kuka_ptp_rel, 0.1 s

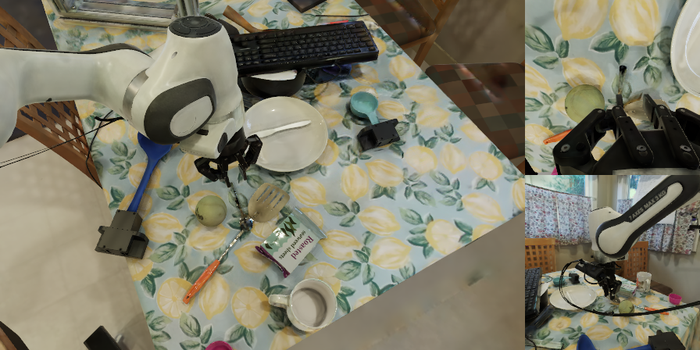R joints 39 47 -36 -92 20 126 112, 664 75 74, -7 -16 -98, 93 -37 0, 30. Camera 462 -176 717, 34 29 -89, 66 -75 0

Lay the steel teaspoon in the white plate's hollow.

PTP_REL {A1 0.10, A2 0.00, A3 -0.09, A4 -0.06, A5 -0.10, A6 -0.10, A7 0.36}
GRIP(29.3)
